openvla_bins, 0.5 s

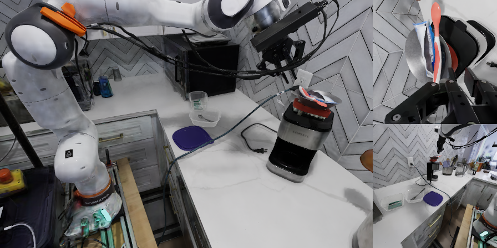R 310 -140 556, 58 73 37, -81 45 38, 20. Camera 593, -2 -82 -57

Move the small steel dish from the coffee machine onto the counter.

128 128 128 127 129 128 58
